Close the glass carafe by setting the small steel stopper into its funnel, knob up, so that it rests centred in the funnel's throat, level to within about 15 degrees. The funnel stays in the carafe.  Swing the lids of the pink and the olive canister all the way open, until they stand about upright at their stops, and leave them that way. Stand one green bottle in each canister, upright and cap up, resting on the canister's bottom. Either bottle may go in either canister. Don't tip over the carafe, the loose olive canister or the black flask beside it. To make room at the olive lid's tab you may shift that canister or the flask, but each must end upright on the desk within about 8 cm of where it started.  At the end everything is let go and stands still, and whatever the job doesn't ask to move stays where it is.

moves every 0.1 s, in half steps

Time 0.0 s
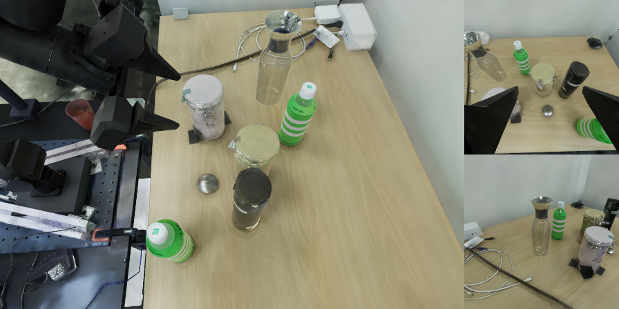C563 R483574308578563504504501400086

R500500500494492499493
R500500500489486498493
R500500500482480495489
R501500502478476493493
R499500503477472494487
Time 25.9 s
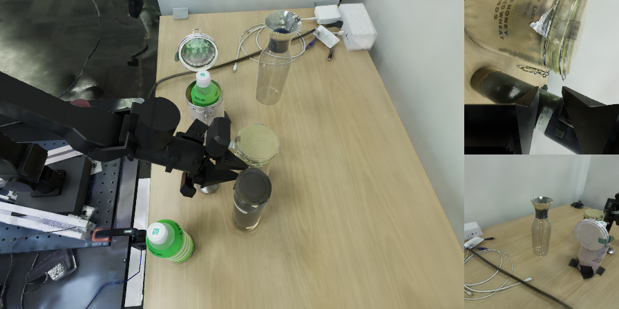C563 R508615295591541492542411519031

hold
hold
hold
R506506501
R512510504500498500500
R517512503
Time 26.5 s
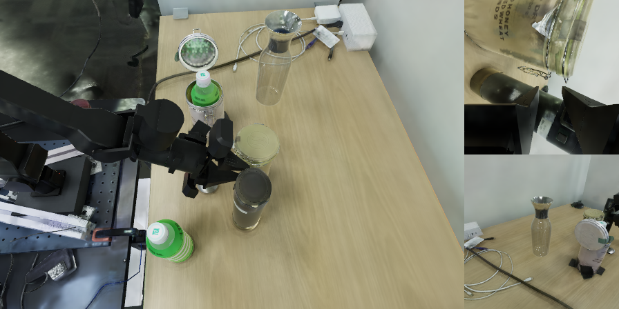C563 R508617296591542493542411519031

R517512503500496500500
R518512505
R517512503500496500500
R508508502
hold
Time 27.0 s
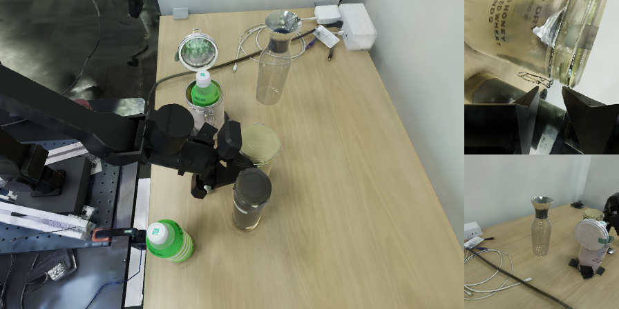C563 R512619297591541496541411519031

R501492502
R499482503
R500470507
R499464510
R501458516
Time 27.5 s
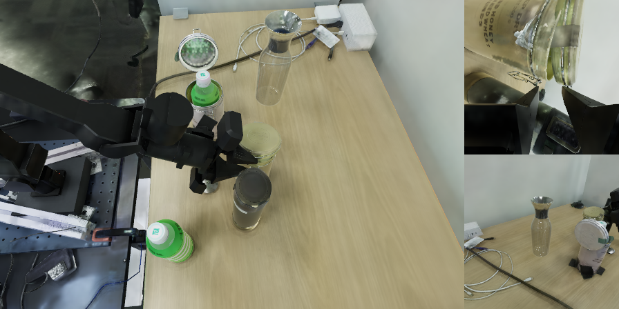C563 R512613298591542496542411520031

R502456521
R502456525
R502458528
R501462533
R502466535
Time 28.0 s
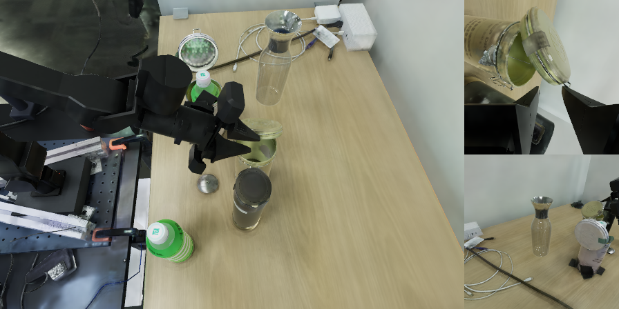C563 R513603305591542496542411520031

R503468537
R503468537
R502476532506502498500
R503480529509504499500
R502486525509504499500
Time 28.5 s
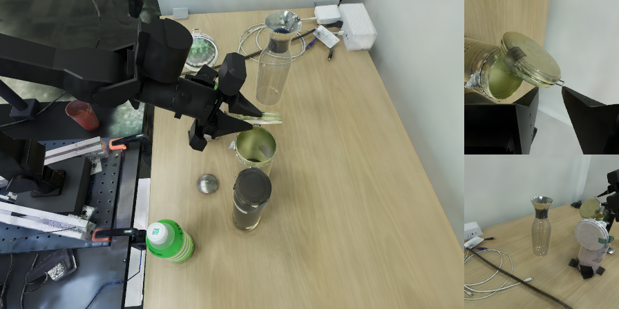C563 R513597313591541496541410517031

R501490519506504498500
R501494519509504499500
R502496525512504499500
R503492529514506500500
R502496521510504501500
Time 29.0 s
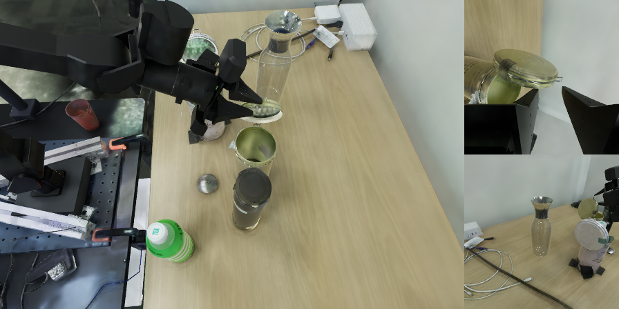C563 R514595319591541496541409508031

R502498521510504501500
R501502523510506501500
R503500529512506499500
R502498521509504499500
R496494515509504499500
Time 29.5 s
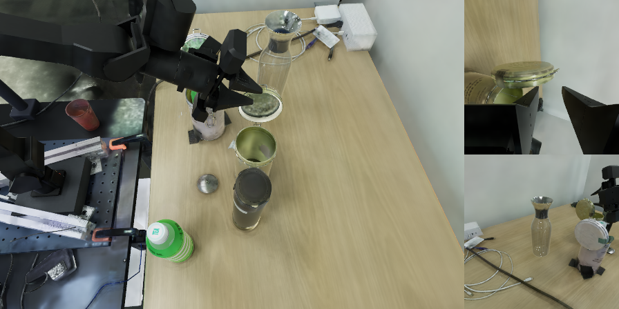C563 R514594326591541496541409498031

R491488516510506501500
R477470498507504500500
R466452477
R470464472512508504518
R478480486526516509518
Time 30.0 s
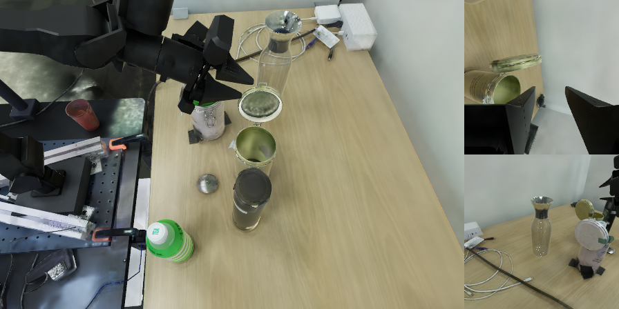C563 R508587323590543495542410488045

R484488491533522509512
R487488492534524508500
R490490492533524509500
R488490493533524509500
R489494495532524508506
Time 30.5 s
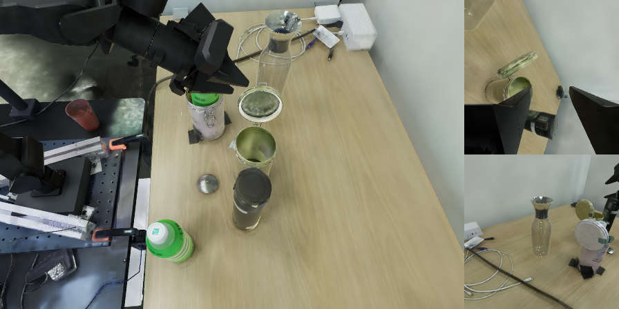C563 R505584322585552490543422455051

R491494494532524508506
R495496496518514505500
R499498498507504503500
hold
hold
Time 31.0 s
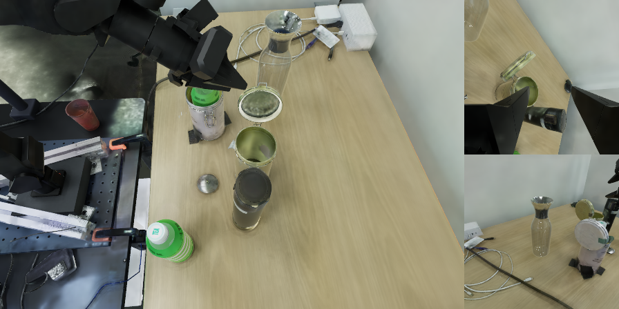C563 R504583321582556489541429443056

hold
hold
R495504489503504501500
R485506455513516498500
R468512413528530496500
R450520377542544494500
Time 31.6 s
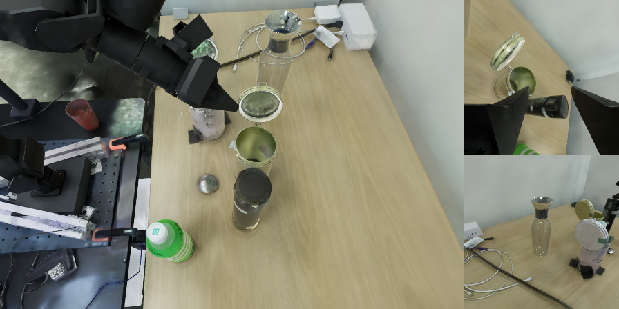C563 R500585310581557484530436429056

R430528362551552490500
R411538360557558488500
R399544370557560484500
R394550388555560482500
R399550409552556480500
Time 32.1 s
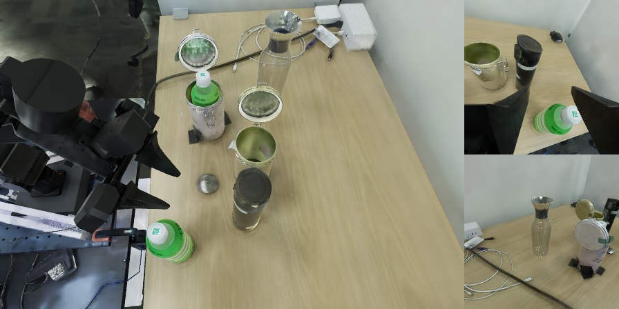C563 R480593280577558472486472405056

R412546433544548480500
R432538456533536485500
R460524476519522489500
R484508491508508494500
hold
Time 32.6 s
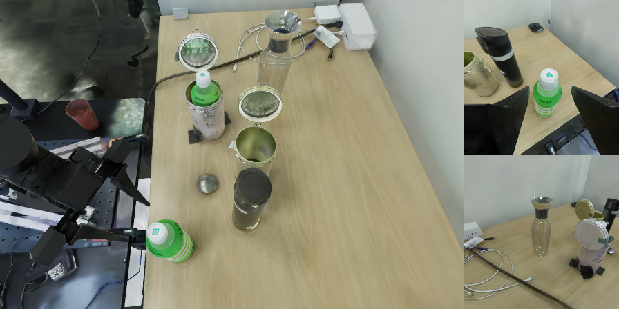C563 R466600270574557465458499409056

hold
hold
hold
R505504497
R513508494
R514510493
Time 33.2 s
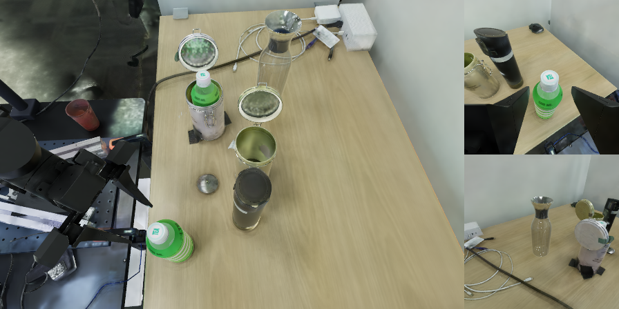C563 R467601269575557465458500409056

R513510494
R511508495500502500495
R509508496500502500495
R508508494
R508508494
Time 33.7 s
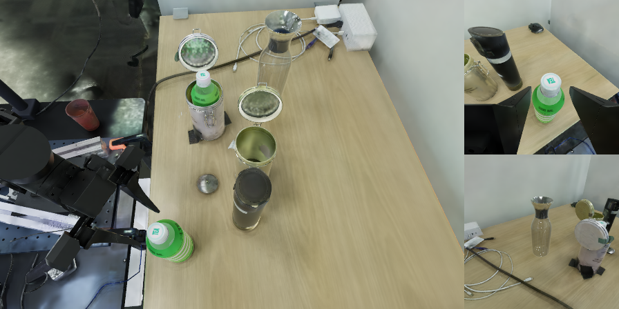C563 R470603268575557465458499409051

R509508496
R508506497
R505506497
R505506497
R507506496
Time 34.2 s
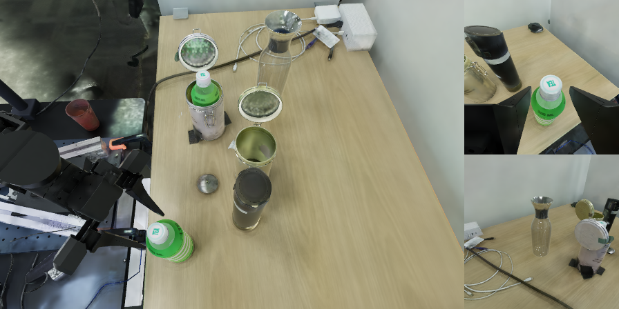C563 R472604267574557465457499410051

R508504497
R506506498
R507506496
R507504496
R507504496
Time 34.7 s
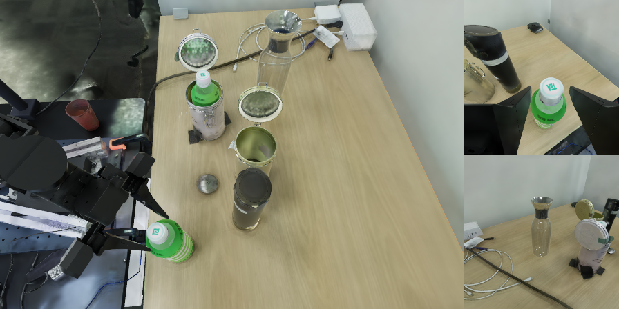C563 R473605266574557465457499410051

R508506497
R505504497
hold
hold
R500500500500500500460
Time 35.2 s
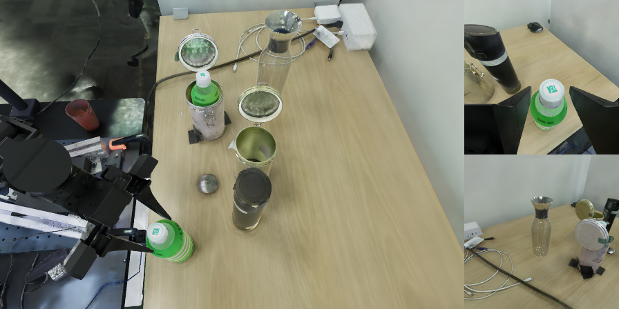C563 R474606266574557465457499410051

R500500500500500500460
R500502500500500500464
R500500500500500500474
R500500500500500500474
R500500500500500500474
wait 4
R511482517500498500490
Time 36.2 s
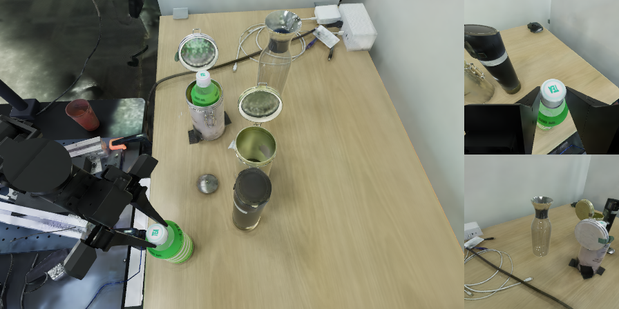C563 R475606266575557465458499409027

R524462532501496502490
R538436549501494502490
R546424558501492502490
R550416565501490502490
R550416565501490502490
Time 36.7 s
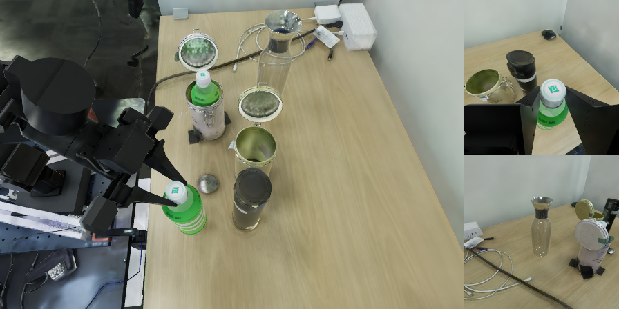C563 R485589280576559471464500407027

R549416566501488502490
R549418566501486502490
R550418565499486503490
R550416565499486503490
R549416566502486503490
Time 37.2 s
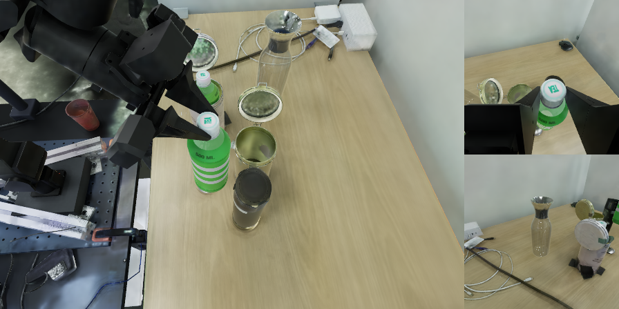C563 R498569297577561481476499403027

R548416564502486503490
R530450538501492502490
R511484512
hold
hold
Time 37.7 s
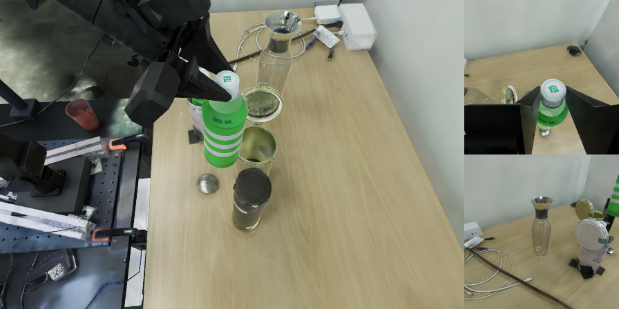C563 R503561303577562485481500402027

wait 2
R531502518499490496490
R587504555498472489490
R600506568497468488490
R557504542498482494490
R514500510
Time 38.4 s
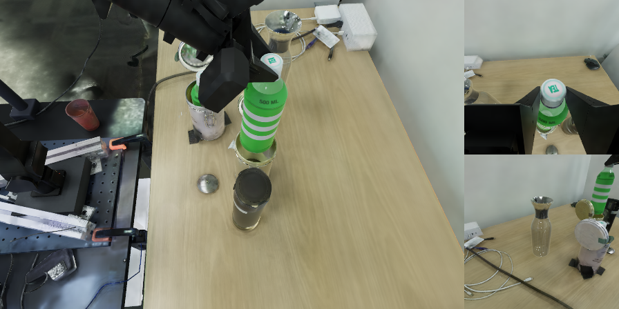C563 R517563313582557497497499400027

hold
hold
hold
R500506500
R502514503
R502524503
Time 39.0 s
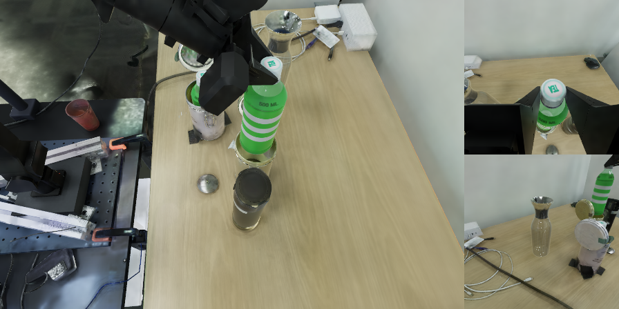C563 R517564313582557497496499400027

R502526503
R501526502
R500524500
R500528500
R503530501
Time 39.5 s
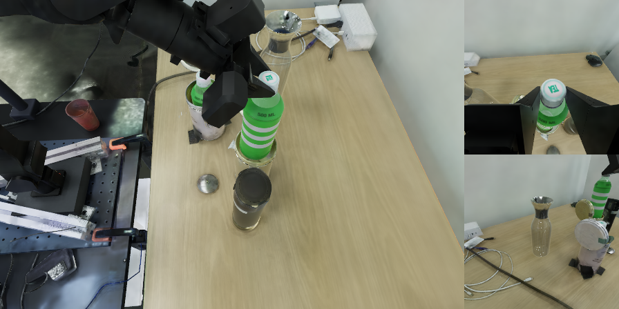C563 R517571313582557497496499400027

R503528501
R500528500
R500520500
R500520500
R500524500
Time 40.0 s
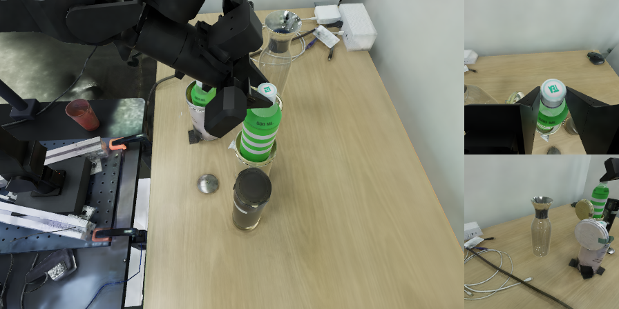C563 R517577313582557497496499400027

R500532500
R500530500
R500530500
R500520500
R500520500
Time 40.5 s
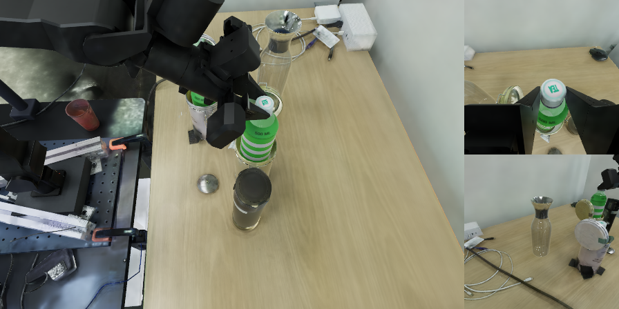C563 R517584313582558497496499400027

R503526501
R503532501
R500530500
R500530500
R500524500
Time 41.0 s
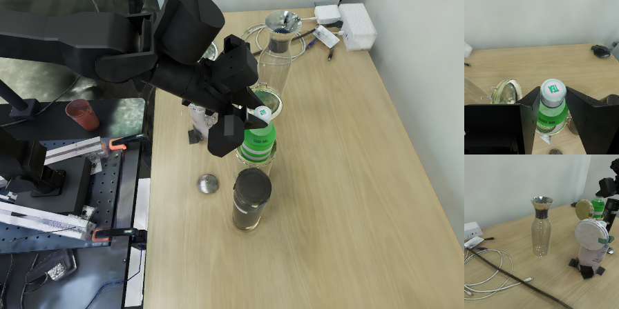C563 R517591313582557497496499400027

R500520500
R502522499
R503526501
R501522502
R501520502
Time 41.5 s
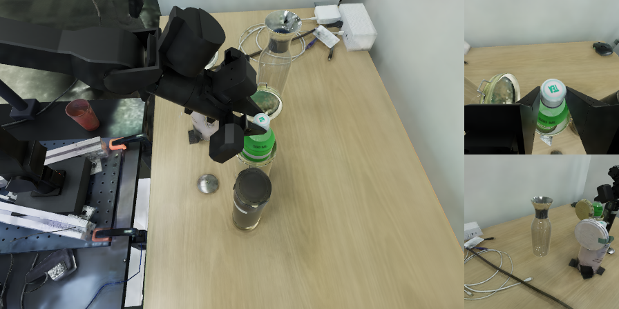C563 R517596313582557497496499400027

R500518500
R500516500
R500516500
R500510500
R500510500
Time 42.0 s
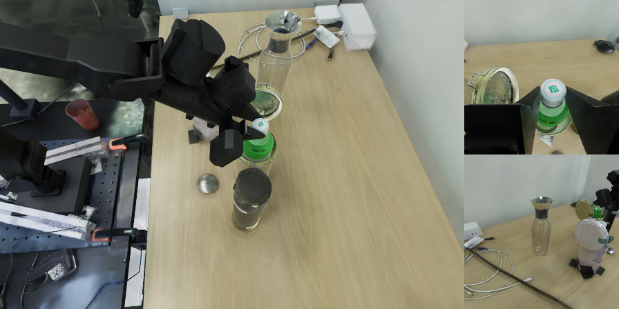C563 R517600313582557497496499400027

R500510500
R502510499
R500510500
R501510502
R501510502
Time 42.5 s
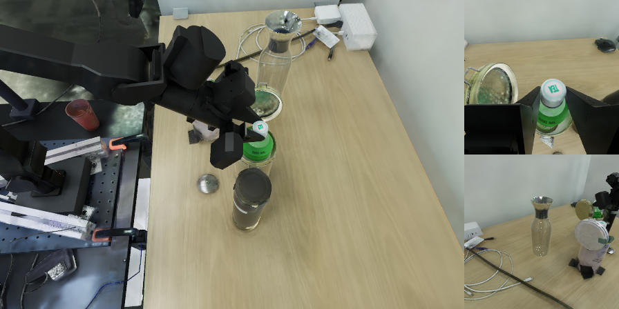C563 R517602313582557497496499400027

R500510500
R500508500
R500508500
R500510500
R502510499
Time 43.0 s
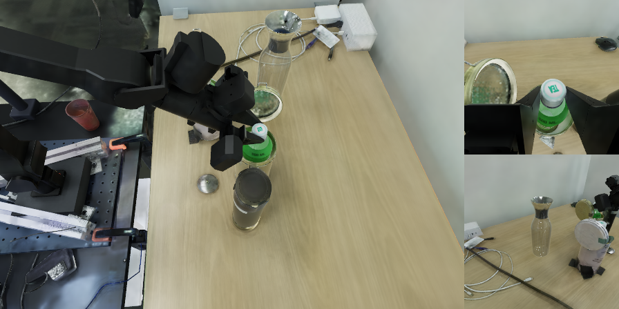C563 R517604313582557497496499400027

R500510500
R501508502
R501506502
hold
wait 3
R500500500500500500522
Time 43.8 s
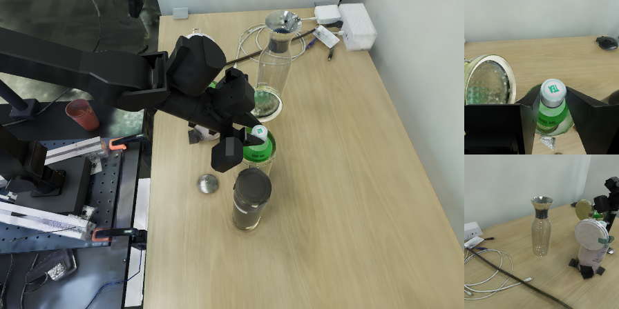C563 R517605313582557497496499400027

R500500500501498497522
R500500500500500500521
hold
hold
hold
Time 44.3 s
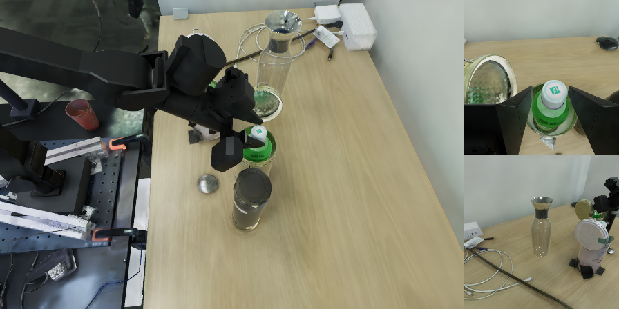C563 R517605313582557497497499400048

hold
hold
R486486497501500494500
R472474494501498490500
R456460488503498483489
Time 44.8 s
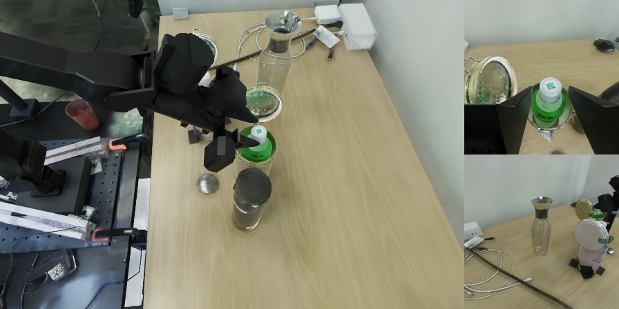C563 R514602312585553497497500400044

R446454488504500478489
R442454488504498473491
R442456486503498472500
R466474489503500483500
R488490496
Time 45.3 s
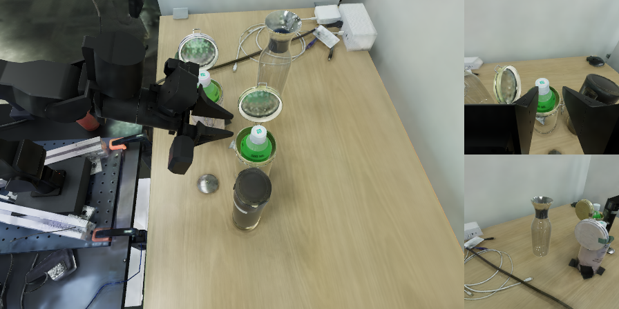C563 R503593309593537500498504400031

R498498501
hold
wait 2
R499522498498500504500
R491586494496498515500
R474660486494496528500
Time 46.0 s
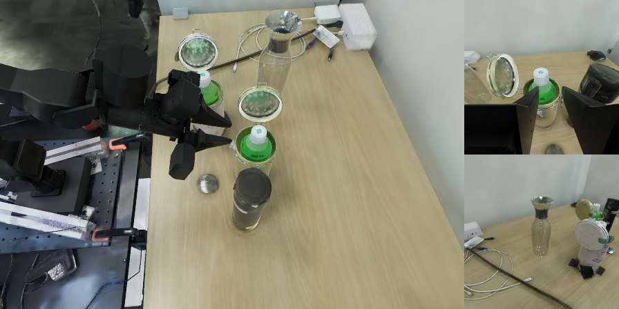C563 R501603309591543500498503400030

R447704482494494538500
R423702482495494539500
R416666486497496535500
R437604492498498523500
R472542497499498510500
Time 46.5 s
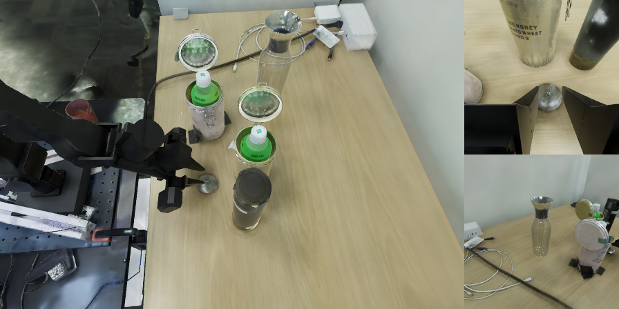C563 R486640305576565501501500400030

R493510500
hold
hold
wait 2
R503506501500500500494
R507510500500500500494
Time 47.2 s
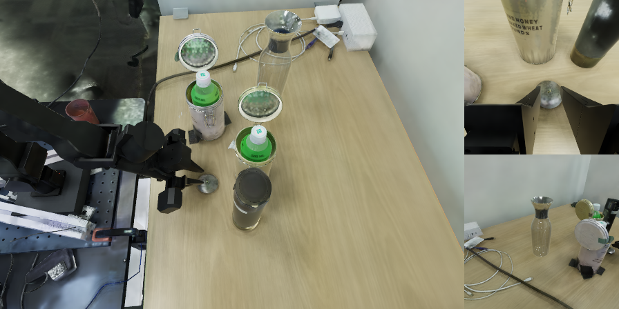C563 R485642305576565501502500400023

R507512500
R504512499
R504510499
R504510499498500501495
R506508501500500500495
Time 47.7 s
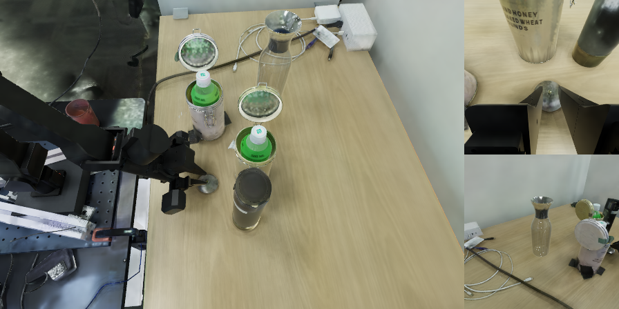C563 R486644305576565501502500400021

R506508501
R504508499
R504508499
R504508499
R503506501
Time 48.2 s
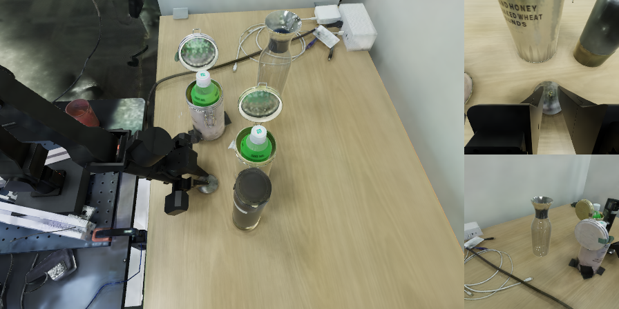C563 R488646305576565501502500400019

R503506501
R504506499
R507508500
R504506499
R503504501
